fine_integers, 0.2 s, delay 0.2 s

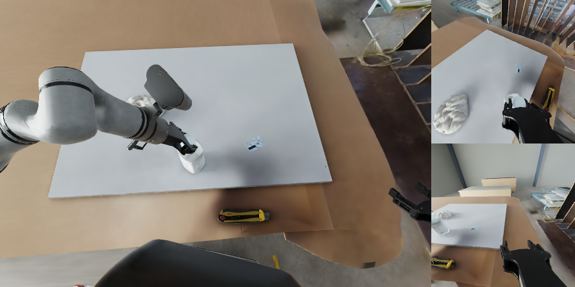R 335 -418 202, 76 33 -56, 38 -92 -2, 63. L 357 128 197, 32 -28 -91, -67 -74 0, 37. Camera 132 7 721, 41 9 -91, 21 -98 0
33489,-41775,20213,-25634,-4952,-13515,6280,35706,12840,19671,27303,-10472,6083,3676

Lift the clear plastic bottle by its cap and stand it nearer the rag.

33489,-41775,20213,-25634,-4952,-13515,6280,36123,13025,20599,27392,-10398,5999,0
